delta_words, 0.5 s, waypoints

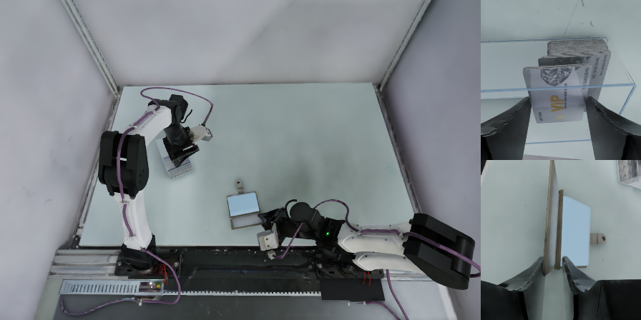R 46 894 304, -86 46 21, -20 -69 69, 16. L -250 895 537, 8 100 -1, 42 -4 -91, 54. Camera 944, -2 86 51, 100 2 0

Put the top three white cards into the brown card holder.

R right 0 tipaway 0 close 1 L up 12 tipaway 0 close 5
